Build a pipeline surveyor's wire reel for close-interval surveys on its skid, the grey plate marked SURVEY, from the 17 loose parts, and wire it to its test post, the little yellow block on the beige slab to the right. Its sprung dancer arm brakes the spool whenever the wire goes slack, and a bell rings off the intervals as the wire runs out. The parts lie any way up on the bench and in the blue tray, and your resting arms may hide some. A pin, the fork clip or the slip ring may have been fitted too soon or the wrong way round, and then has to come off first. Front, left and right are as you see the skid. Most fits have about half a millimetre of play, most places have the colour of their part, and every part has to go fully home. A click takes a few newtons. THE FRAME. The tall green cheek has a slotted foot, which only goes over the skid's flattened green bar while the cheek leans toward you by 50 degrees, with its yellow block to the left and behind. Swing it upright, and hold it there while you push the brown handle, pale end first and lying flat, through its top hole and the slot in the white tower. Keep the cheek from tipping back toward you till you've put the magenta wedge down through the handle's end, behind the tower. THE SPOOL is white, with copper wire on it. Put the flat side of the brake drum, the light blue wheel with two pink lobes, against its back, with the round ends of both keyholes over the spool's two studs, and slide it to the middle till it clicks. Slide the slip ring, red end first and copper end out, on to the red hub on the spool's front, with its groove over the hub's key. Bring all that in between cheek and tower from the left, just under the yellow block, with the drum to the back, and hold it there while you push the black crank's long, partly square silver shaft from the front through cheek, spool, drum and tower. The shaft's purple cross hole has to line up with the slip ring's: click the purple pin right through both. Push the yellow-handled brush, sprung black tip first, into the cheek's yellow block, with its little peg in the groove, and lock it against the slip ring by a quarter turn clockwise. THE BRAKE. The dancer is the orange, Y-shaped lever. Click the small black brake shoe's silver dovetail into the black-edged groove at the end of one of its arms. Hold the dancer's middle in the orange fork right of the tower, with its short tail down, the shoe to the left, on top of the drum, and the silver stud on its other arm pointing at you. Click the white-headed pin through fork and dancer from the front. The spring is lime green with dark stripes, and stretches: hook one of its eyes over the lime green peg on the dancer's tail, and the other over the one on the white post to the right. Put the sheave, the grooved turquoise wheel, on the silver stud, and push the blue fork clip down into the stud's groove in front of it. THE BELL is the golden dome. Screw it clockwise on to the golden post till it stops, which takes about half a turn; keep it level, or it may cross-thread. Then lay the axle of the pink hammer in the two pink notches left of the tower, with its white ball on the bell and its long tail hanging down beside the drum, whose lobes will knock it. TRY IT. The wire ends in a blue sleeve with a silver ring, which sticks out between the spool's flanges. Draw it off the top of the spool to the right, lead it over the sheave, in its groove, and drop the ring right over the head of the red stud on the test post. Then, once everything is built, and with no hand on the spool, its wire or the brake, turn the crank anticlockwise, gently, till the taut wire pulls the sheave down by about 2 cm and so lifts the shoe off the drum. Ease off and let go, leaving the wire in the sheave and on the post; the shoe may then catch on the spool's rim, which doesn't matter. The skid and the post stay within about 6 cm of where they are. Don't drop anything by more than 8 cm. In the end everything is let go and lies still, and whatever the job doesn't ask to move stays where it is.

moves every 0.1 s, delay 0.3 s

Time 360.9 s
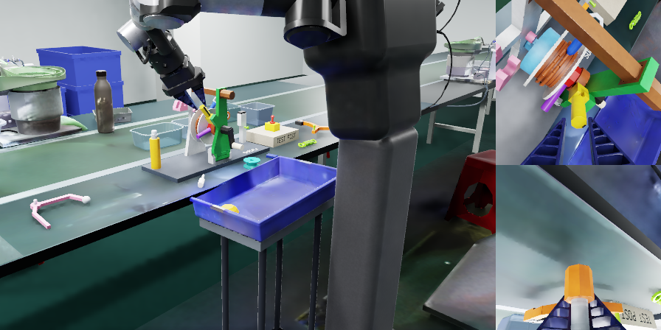C519 R583611676450586502499502400014e631500635 L470571578542577549590457490025e463495489

R499492500
R499497500
hold
hold
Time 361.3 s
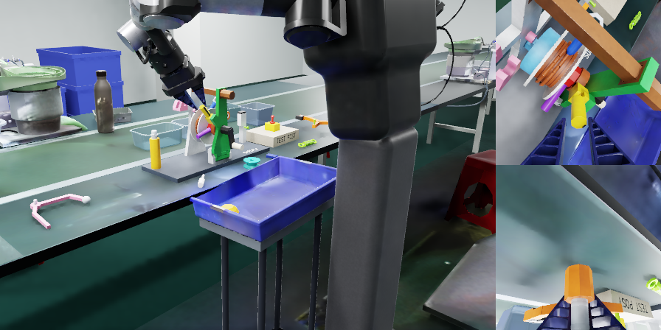C519 R584607676450586502499502400014e633497635 L470571578542577549590457490025e463495489

hold
R497498500502499500490e502498499
R488491498506497501490e507492497
R474481495511493503490e511485495
R464471493514490504490e513481493
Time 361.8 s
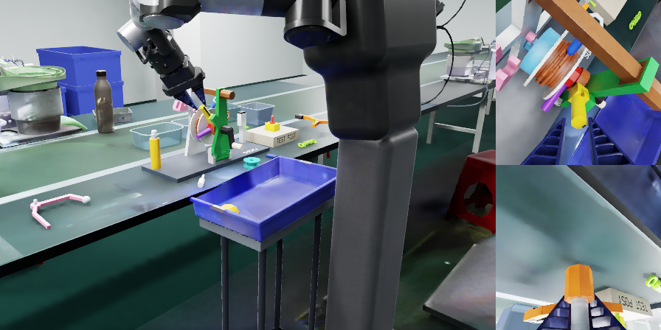C519 R583606676450586503499502400014e634496634 L470571578542577549590457490025e463495489

R460464492516489505490e513479492
R463463492516490504490e511481492
R475474493510493503490e507487494
R488488496504497502490e503495498
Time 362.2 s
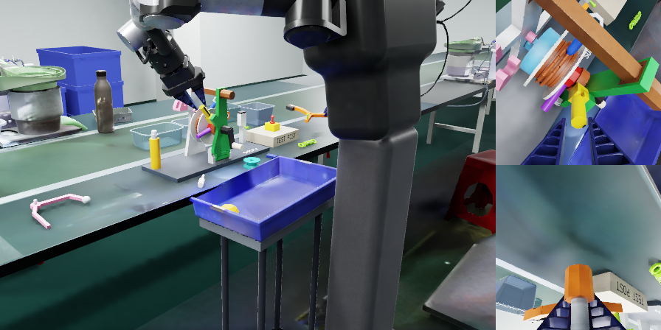C519 R573598675446583512509520403014e638490632 L470571578542577549590457490025e463495489

R499498499
hold
hold
hold
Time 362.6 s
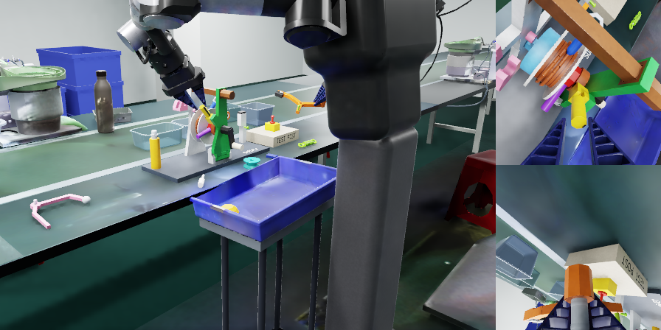C519 R565589673442580518516533407014e641485630 L470571578542577549590457490025e463495489

hold
R493499500502497500490e498502501
R476497500509492500490e494505504
R452491499518485502490e489510507
R431481494524480504490e485513509
R421470492528479506490e483515510
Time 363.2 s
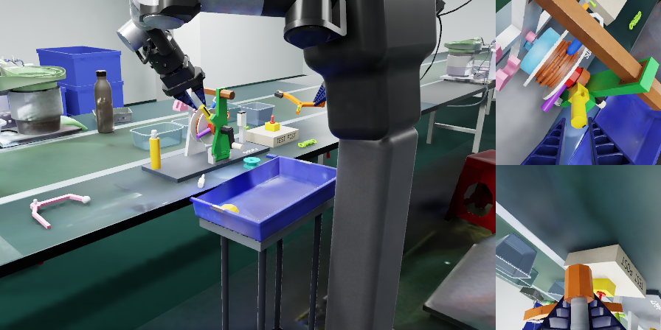C519 R562589674442579520520538410014e639486631 L470571578542577549590457490025e463495489

R418459490530480509490e483515509
R426454488528484510490e484514507
R443458487523488509490e487511505
R464471490514493506490e491506503
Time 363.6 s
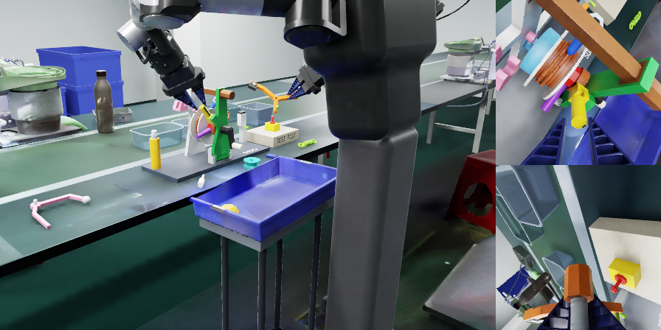C519 R536580673431566530538568437014e634490634 L470571578542577549590457490025e463495489

R485488495505497503490e496503501
R496498498
hold
hold
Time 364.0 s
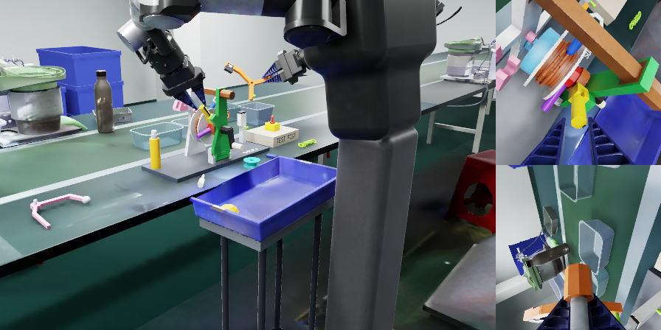C519 R516565669420549535537586465014e630494636 L470571578542577549590457490025e463495489

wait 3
R494500497502498500490e497503501
R480498490508492501490e491512503
R463496482516486503490e485525504
R452495477521483505490e480535503
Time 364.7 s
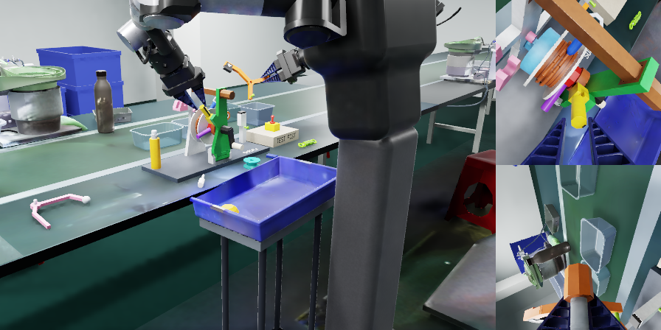C519 R515566668420548534538586466014e628497636 L470571578542577549590457490025e463495489

R450493476524483506490e478541499
R454491479524486506490e479542496
R462492484521490507490e482539493
R473494490517494506490e486531492
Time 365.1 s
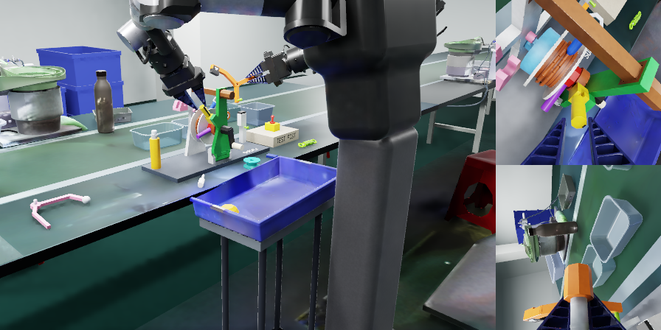C519 R496563659410534526536593503014e622508637 L470571578542577549590457490025e463495489

R486498497510498503490e492519494
R495498500503500501490e497507498
hold
hold
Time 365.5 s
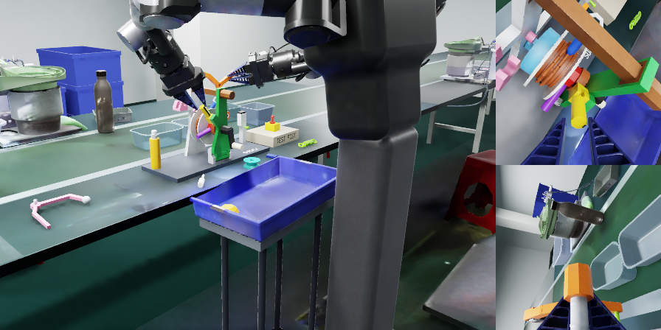C519 R484561654405521523527591530014e616520635 L470571578542577549590457490025e463495489

hold
hold
R506512489e506509495
R521536465501499499490e519524485
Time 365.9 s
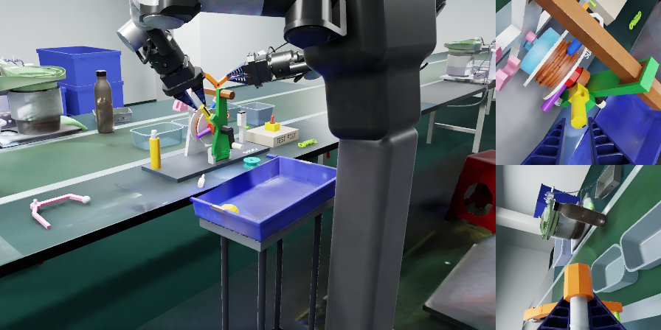C519 R484561654405521524527591530014e616523633 L470571578542577549590457490025e463495489

R534550445e530534476
R530537453498500500490e527526478
R514514479e512511489
R503502496
hold
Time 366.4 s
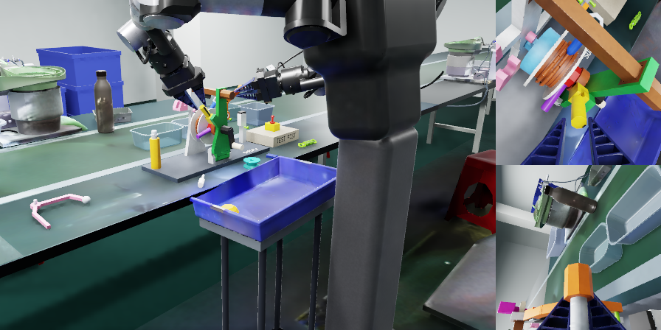C519 R493574640405521523528591532014e622530628 L470571578542577549590457490025e463495489

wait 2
L490487492e500495494
L472458475e502483482
L459434462e504475473
L468442468e505480477
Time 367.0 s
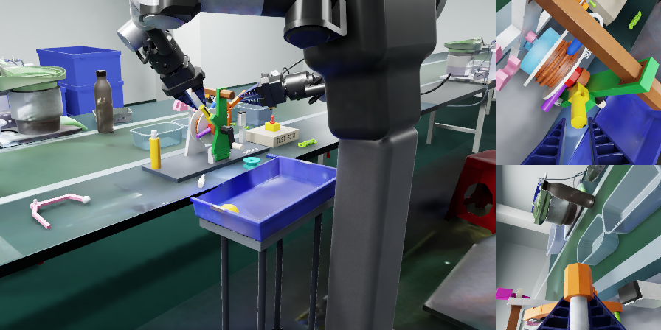C519 R495576637405521523527591531014e625533626 L470571577542577548590457489025e463494488

L487473486e502491490
L499495498
hold
hold
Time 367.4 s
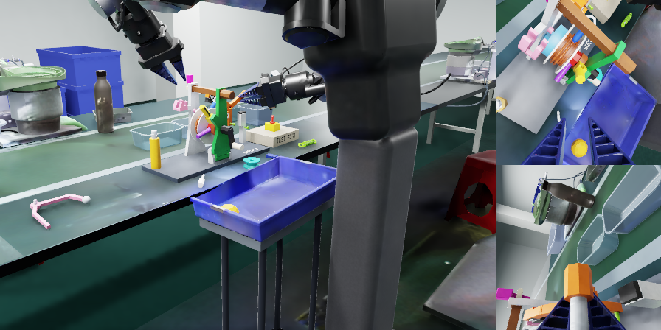C519 R495576637405521523527591531014e625533626 L458550565542577549590457490025e464487480

hold
L502501501e500501500
L504505502502501499500e500504500
L506511503504503499500e499508499
L510516503505504498500e499513498
L514520504507505497500e499517496
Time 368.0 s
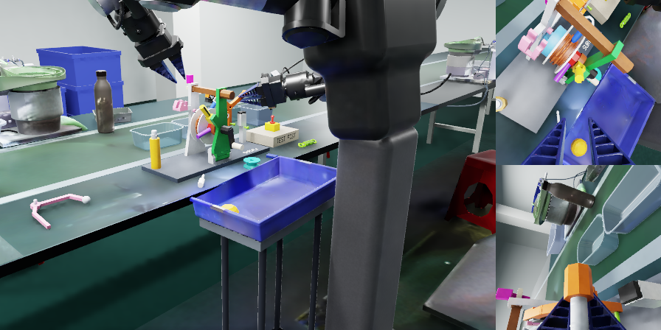C519 R495576637405521523527591531014e625533626 L458550565542576549590457489025e464487480

L516523504509505497500e500520494
L517526504510504497500e501523491
L518528503512503497500e502525489
L518530501512502497500e504527487
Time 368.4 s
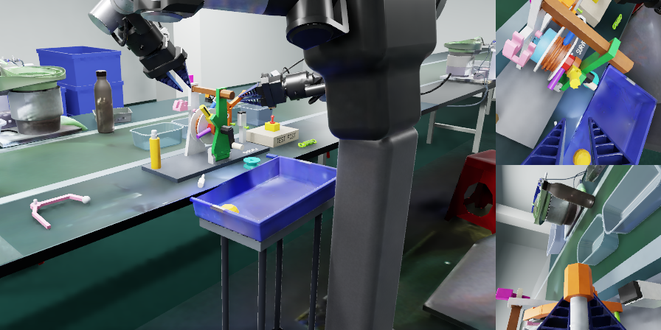C519 R495576637405521523527591531014e625533626 L463559567548569554587457478025e464494478

L518530499512501498500e506528484
L517529498514499499500e509529481
L514530495513497500500e512528479
L512530492512495501500e514528477
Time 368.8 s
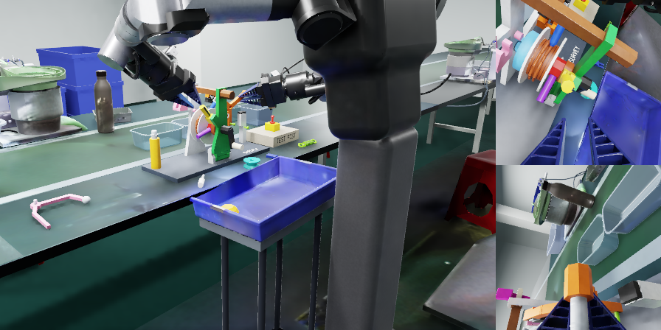C519 R495576637405521523527591531014e625533626 L470570568552557564585460466025e466504472

L509529490512493502500e517526475
L506529486510491503500e519523474
L503529482507490504500e522520473
L501528478506490506500e523517472
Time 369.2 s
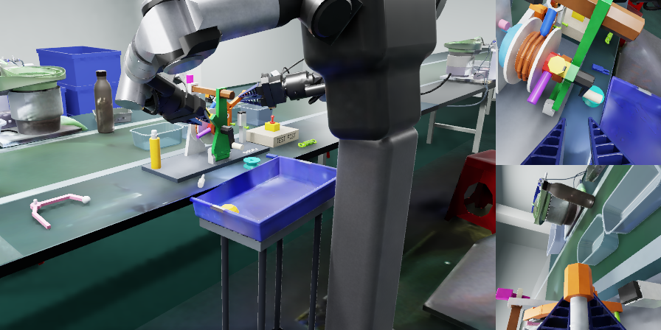C519 R495576637405521523527591531014e625533626 L474581566547546575588468464025e470514465

L498528475504489507500e525514472
L497528471502489507500e525510473
L496525470500489507500e525507475
L495524468498489507500e525504476
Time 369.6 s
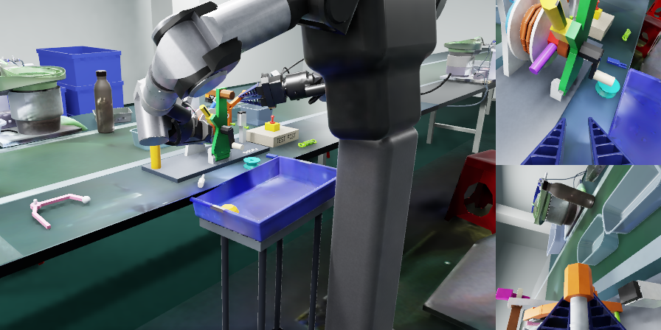C519 R495576637405521523527591531014e625533626 L475595557530541586595481476025e480522452

L496521469498491507500e523502479
L496520469496492507500e520500482
L496516472496493506500e518498485
L498511477497495504500e515498488
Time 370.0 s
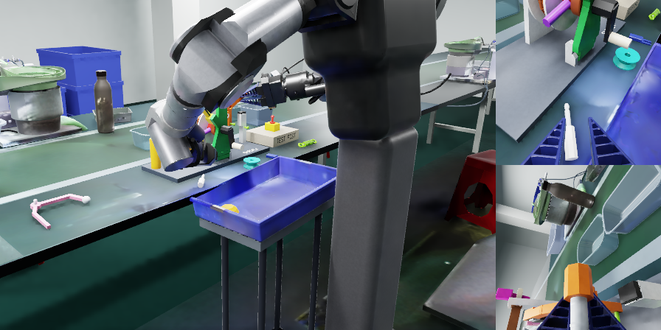C519 R495576637405521523527591531014e625533626 L473605544513544589599492490025e490525443

L499509483497496503500e511498492
L499505490498498502500e506499495
L500501497e503500498
hold
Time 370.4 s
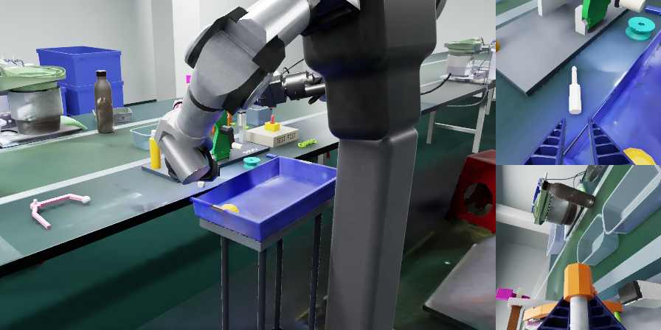C519 R495576637405521523527591531014e625533626 L472611534502550587600499498025e496524438

hold
hold
hold
L500502504
